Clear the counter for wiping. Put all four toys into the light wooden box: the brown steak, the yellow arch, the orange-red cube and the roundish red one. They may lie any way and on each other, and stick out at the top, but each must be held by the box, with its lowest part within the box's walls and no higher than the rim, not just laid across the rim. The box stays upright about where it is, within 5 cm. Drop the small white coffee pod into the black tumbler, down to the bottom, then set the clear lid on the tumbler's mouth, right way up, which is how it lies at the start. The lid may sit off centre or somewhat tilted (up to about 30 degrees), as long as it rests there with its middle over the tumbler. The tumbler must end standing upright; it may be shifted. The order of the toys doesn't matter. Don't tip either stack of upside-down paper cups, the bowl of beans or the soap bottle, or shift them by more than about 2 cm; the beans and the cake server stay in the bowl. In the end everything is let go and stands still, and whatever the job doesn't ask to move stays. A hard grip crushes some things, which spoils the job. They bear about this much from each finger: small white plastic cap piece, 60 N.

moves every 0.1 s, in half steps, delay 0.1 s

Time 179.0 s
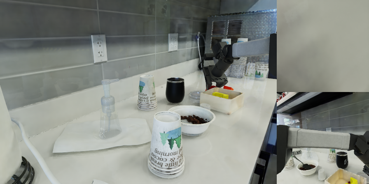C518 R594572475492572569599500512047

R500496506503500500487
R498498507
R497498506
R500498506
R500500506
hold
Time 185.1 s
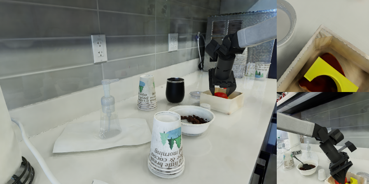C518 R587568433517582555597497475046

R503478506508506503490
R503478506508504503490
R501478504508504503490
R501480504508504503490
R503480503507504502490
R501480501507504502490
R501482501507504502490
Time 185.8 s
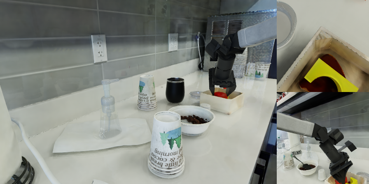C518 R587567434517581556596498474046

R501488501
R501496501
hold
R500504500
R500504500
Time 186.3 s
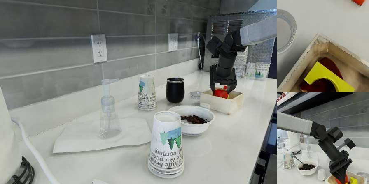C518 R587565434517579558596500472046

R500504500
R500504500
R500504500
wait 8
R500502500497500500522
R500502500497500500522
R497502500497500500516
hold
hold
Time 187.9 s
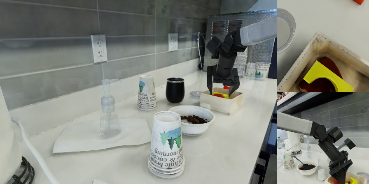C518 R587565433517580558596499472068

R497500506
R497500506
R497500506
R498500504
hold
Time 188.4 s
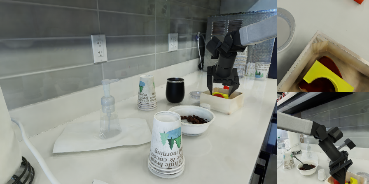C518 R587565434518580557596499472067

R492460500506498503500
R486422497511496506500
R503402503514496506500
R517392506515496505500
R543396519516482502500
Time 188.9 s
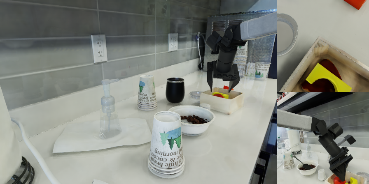C518 R587559434517580558596500472067

R563400534518470499500
R592446553516452496500
R603486565511436495500
R604506566512426492500
R600520568512418492500
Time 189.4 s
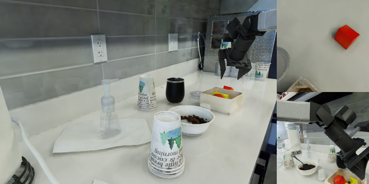C518 R604549446505573568599503489067

R583542567511416495500
R571554565511416497500
R552550555513424499500
R540540551517432500500
R523524539518446502500
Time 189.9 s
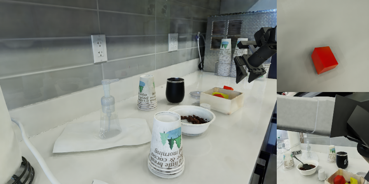C518 R625559459477570567596503529067

R513514529517456500500
R497502517514470500500
R487492510510478499500
R486490505507486499500
R493492504506490497500
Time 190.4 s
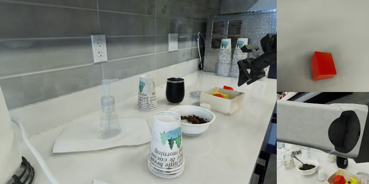C518 R627562463463566566588503547067

R497500503503494497500
R499500501503496497500
hold
R488508520503496500500
R472514537506496503500
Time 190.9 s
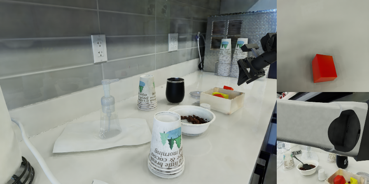C518 R627561463462565566587502548067

R457518565507496504500
R444520578507496507500
R446518574507498507500
R456516561504500507500
R472532537501502507500
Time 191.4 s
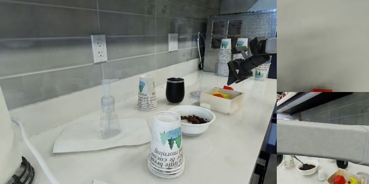C518 R620565477458560569586500552067

R482548522497504506500
R496552507496504504500
R503554500496504504500
R502562493494504503500
R500570486489504503500
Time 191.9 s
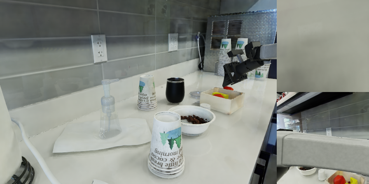C518 R618570483458556571586499551067

R499548484489502503500
R502522493494502503500
R500516494
R497516494
R497516494
R499516496
R500516494
R497516494
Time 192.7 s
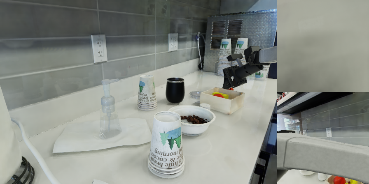C518 R618574482458557570586501551067

R497516494
R500514494
R502510496
R500506497
R499506499
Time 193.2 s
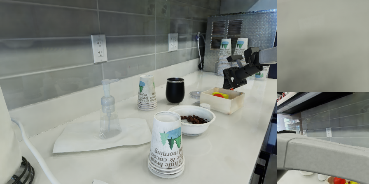C518 R618575482458558570586502550067

hold
hold
hold
R500500500500500500460
R500500500501500499460
R500500500501500499465
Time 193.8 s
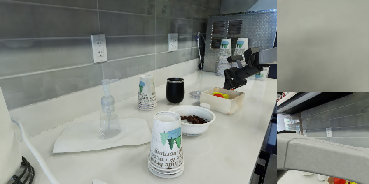C518 R618576482458558570586502550042

R501500499500500500484
R501496499500502500487
R500494500500500500487
R500496500500500500487
R501494501
R500494500
R500494500
R500494500
R501494501
R501494501
R500494503
R500494503
R500494503
R500494503
R500494503
R500494503
R500494503
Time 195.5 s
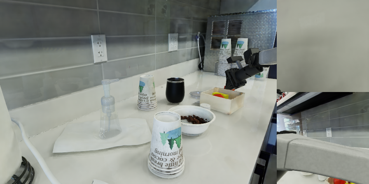C518 R618577481458558569586503550029

R503494503
R501494501
R500496503
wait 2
R501466504504500499490
R501432504507500499490
R497404503510500499490
R494390497510500499490
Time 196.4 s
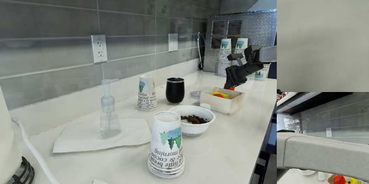C518 R618572481458558570586502550029

R489410483508500500490
R484422474511500503490
R479432454513502505490
R472436438511502506490
R467438421511502509490
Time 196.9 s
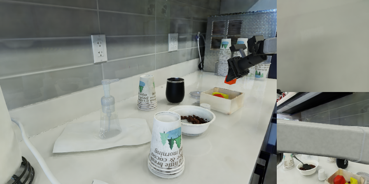C518 R617561478458554573587500550029

R463438411515504510490
R460438397517506512490
R458438386517506515490
R452454383517508515490
R448470381517508515490
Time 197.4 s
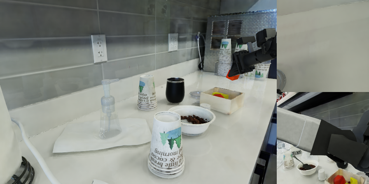C518 R611549461457540581588498547029

R446504388511508514490
R449530397507508516490
R458546413504508513490
R468548423503510511490
R477554441500508508490
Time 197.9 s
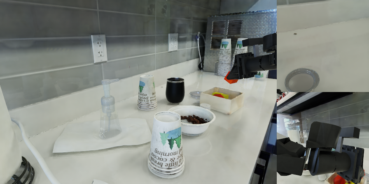C518 R600549443456525586589499545029

R484558454497508506490
R494558467497506503490
R499558473496506501490
R503554480494504500490
R506558483492504500490
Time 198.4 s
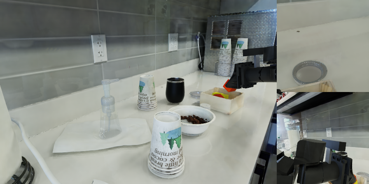C518 R597556438458520589591500543029

R505546485492502500490
R503530486494502500490
R503522486
R503522486
R503524486494502500490
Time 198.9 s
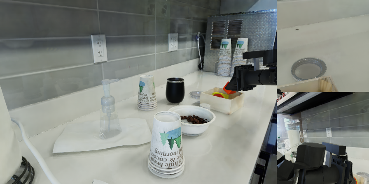C518 R598558438459520589591500542029

R503524486494502500490
R503524486494502500490
R503524486494502500490
R503520489494502500490
R502512493
R502504496
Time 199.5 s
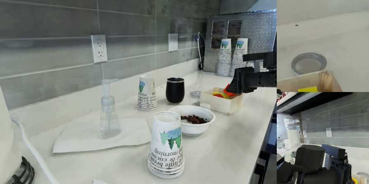C518 R598561437459522589591501542029

R500504497
hold
hold
hold
R500498500500500500518
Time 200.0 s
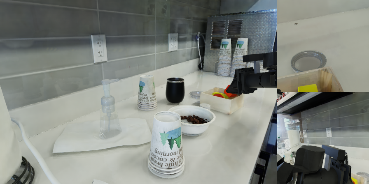C518 R598561436460523589591501541029

R500498500500500500518
R500498500500500500514
hold
hold
hold
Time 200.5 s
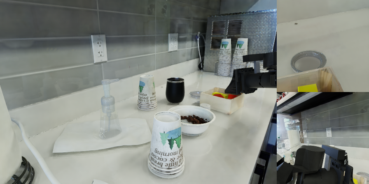C518 R598561437460523589591501541046

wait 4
R506460497506500500500
R510424496511502500500
R510398493514498500500
R506384494516494499500
R500404494509484495500
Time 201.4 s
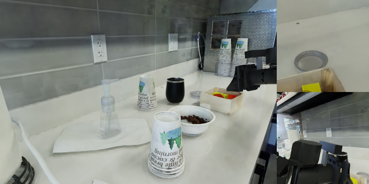C518 R599557433460525588591502541046

R492422491503472492500
R480458491495460489500
R475482491490452487500
R468484492495446486500
R466488491496442484500
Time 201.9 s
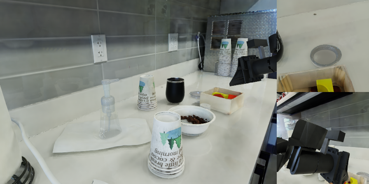C518 R597552428448538576584506555046

R458488488499440482500
R454482489505438482500
R456480492508440482500
R458480493509440483500
R461484493510440482500
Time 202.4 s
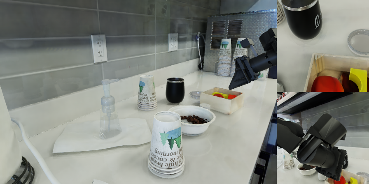C518 R591553421431554548562510578046

R463484496513440482500
R465486498515440481500
R465488498516440479500
R466490499518438478500
R468494498519438476500
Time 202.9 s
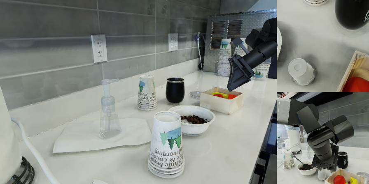C518 R585552413427566517532511594046

R473500504520444478500
R479504507519448479500
R484506510517458483500
R488508514517466486500
R497504517514478492500
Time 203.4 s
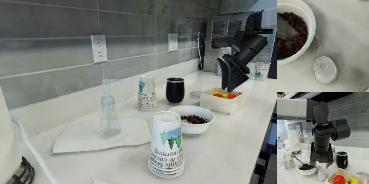C518 R580552408433574496502507600046

R504502518513488496500
R504500518510492499500
R502502517507496499500
R500500517507496499500
R498500516506496500500
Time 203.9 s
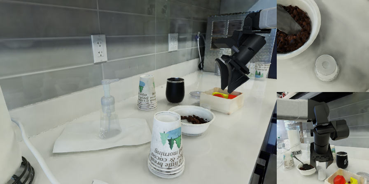C518 R580552408435576495497504600046

R498500516506496500500
R498500516506498500500
R500500514
R500502511
R500502508
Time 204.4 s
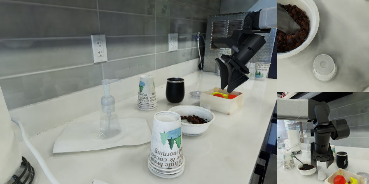C518 R580552409436576495496502600046

R498500504
hold
hold
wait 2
R480510500500490500522
R460522499500482500522
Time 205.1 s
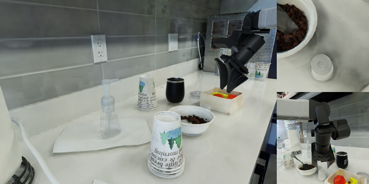C518 R580552410436576496495501600052

R432534493499466501510
R411540488499454501500
R410540486499452501500
R417536488501454501500
R445542489500466503500
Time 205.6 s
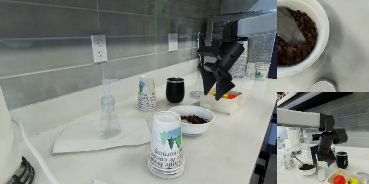C518 R566560410439577480472503596068

R469550488500478503500
R492548491500490503500
R504546490
R508546482492500500500
R505544482492500500500
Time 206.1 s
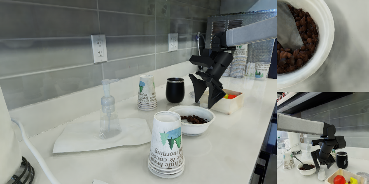C518 R561568410441577476461499592068

R503530480492500500500
R503514483493500501500
R502508484
R502508484
R502508484494500500500
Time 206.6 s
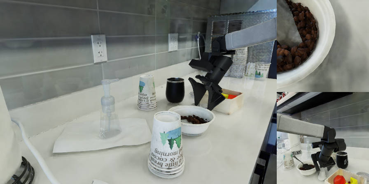C518 R561571410441577476461499592068

R503508483494500500500
R503508483494500500500
R503508483493500501500
R500502486
R499498490
R499496493
R499494496
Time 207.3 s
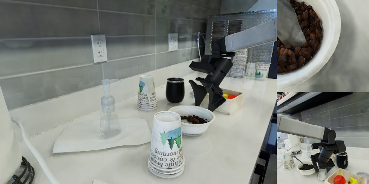C518 R561573409441576473461502592068

R500492500
R500492500
R500494500
R501494501
R501494501
R501494501
R501494501
R501494501
R501494501
R501496501
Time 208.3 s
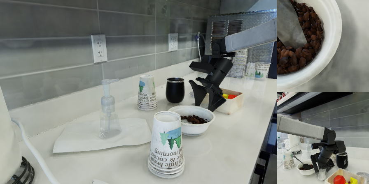C518 R561572408440576473461502592068

hold
hold
hold
R500500500501500499460
R500500500501500499460
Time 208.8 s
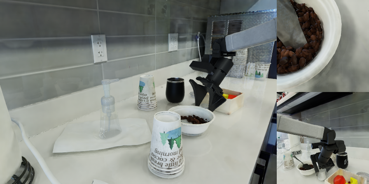C518 R561572408440576474461501592060

R501500499499500499466
R500502497499500499482
R499502501500500500482
R499502501500500500482
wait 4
R499468501503500500490
R498434504508500503490
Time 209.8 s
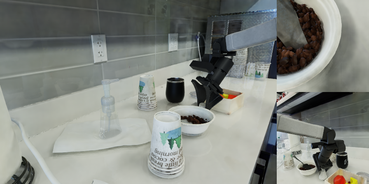C518 R561571408440576473461502592037

R500414514510504504490
R501406524511508503490
R501416530510522504490
R500428538508534506490
R502454542501552504490
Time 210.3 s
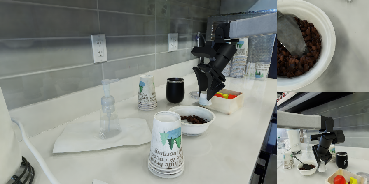C518 R561558409439576477465499594037

R502468548496566504490
R495462541490578504490
R489458529483586505490
R488442534484592507490
R489430538484596510490
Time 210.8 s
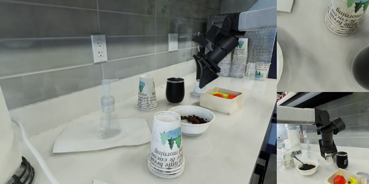C518 R559549422431572510506492599037

R486440535483594508490
R485448542486592508490
R486458544490582507490
R489466544493574507490
R492488538493558504490
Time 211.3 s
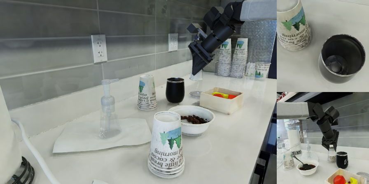C518 R556538429442571540555498584037

R491506537493546501490
R495520530492530500490
R501526524493520498490
R500524517494512500490
R497518514496508498490
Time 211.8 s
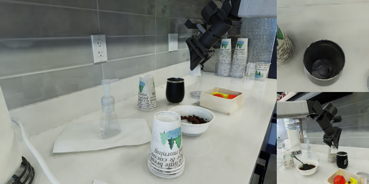C518 R556535433451571550572500570037

R495520513496506498490
R497518514
R494518514
R494518514
R494516511
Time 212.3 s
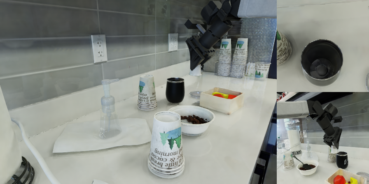C518 R556535433452571551573501568037

R496512507
R497504503
hold
R497496500
R497496500
hold
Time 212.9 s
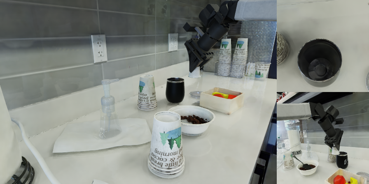C518 R556537434453572551574501567037

hold
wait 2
R481498512503502503490
R464494526507504507490
R446494548510512510490
R439498561510520510490
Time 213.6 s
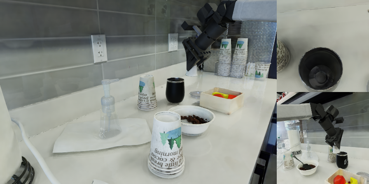C518 R552536437452570553574501567037

R445508561507524507490
R456516555506526506490
R469524543503524503490
R479528536501524501490
R492526521501518501490
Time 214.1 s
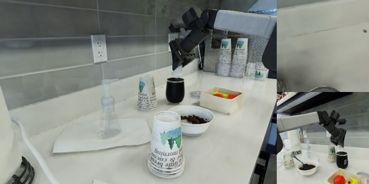C518 R541538448455564563582501558037

R501524510500512500490
R513524505497508500490
R521514499497506500490
R518500499
R519488493
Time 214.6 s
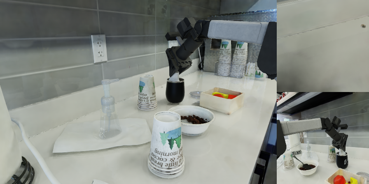C518 R539547451459565564585501553037

R516472493
R514460495506504503490
R513456496507502504490
R513456496507502504490
R513456496507502504490
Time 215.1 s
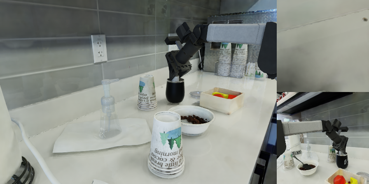C518 R539550451460567563585501552037

R513456496507502504490
R513456496507502504490
R513456496507502504490
R511462495506502503490
R509476497
R508496500
R507512502
